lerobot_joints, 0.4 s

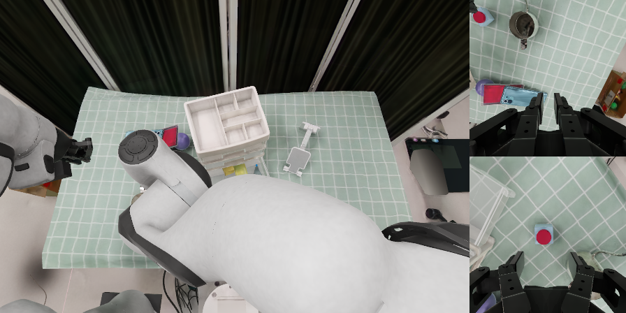R joints 15 8 33 -136 -6 144 139, 332 132 137, -1 2 -100, -75 66 2, 55. L joints -25 -43 35 -155 31 124 105, 376 332 288, 16 5 -99, -31 95 0, 15. Camera 166 -40 848, 38 0 -93, 3 -100 1
{"right_j1.pos": 15.1, "right_j2.pos": 8.2, "right_j3.pos": 33.3, "right_j4.pos": -136.3, "right_j5.pos": -5.6, "right_j6.pos": 143.7, "right_j7.pos": 138.9, "right_grip.pos": 65, "left_j1.pos": -25.3, "left_j2.pos": -43.1, "left_j3.pos": 35.3, "left_j4.pos": -154.7, "left_j5.pos": 31.2, "left_j6.pos": 123.5, "left_j7.pos": 104.9, "left_grip.pos": 17}

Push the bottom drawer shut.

{"right_j1.pos": 13.1, "right_j2.pos": -3.8, "right_j3.pos": 33.3, "right_j4.pos": -137.6, "right_j5.pos": 2.7, "right_j6.pos": 134.4, "right_j7.pos": 130.6, "right_grip.pos": 65, "left_j1.pos": -25.3, "left_j2.pos": -43.6, "left_j3.pos": 34.8, "left_j4.pos": -155.3, "left_j5.pos": 31.2, "left_j6.pos": 123.5, "left_j7.pos": 104.4, "left_grip.pos": 17}
